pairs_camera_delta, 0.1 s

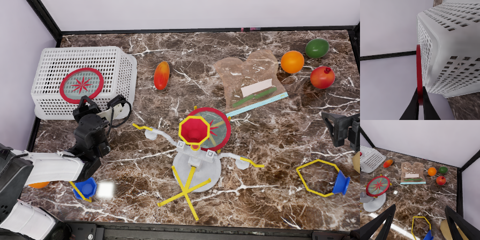R 356 -20 593, -19 -46 86, 96 -29 6, 95. L -287 -61 844, -39 -75 54, 11 54 83, 7. Camera 850, -7 -41 -91

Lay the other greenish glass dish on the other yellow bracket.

R: position x=+0 y=+0 z=+0 grip=+1 | L: position x=-1 y=-2 z=-8 grip=-7
